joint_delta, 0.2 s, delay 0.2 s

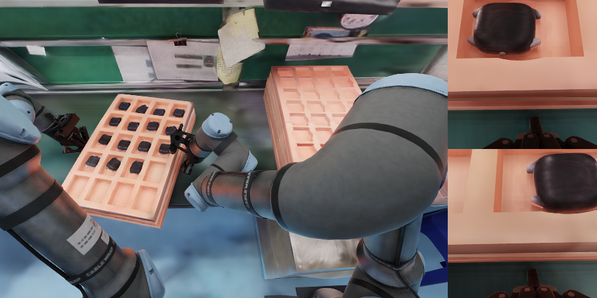R joints -42 -121 -113 -13 103 -28, 490 123 26, 9 43 -90, 98 -21 0, 0. L joints -51 -125 -90 -76 74 143, 572 500 26, -10 -43 -90, -98 21 1, 0. Camera 82 -2 768, 54 -3 -84, -4 -100 2

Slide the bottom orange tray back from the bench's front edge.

R506494517491498506500 L494508485510498494501
